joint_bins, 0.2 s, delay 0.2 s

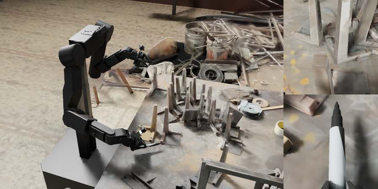R joints -22 36 3 -62 -33 50 37, 511 -362 42, 61 46 -65, 59 -80 -2, 14. L joints -16 -5 17 140 15 -6 -59, 308 267 209, 91 2 -41, 2 -100 0, 63. Camera 923 -1520 1234, -29 77 -56, 94 35 0

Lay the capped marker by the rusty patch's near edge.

128 128 128 128 128 128 128 0 128 128 128 128 128 128 128 164
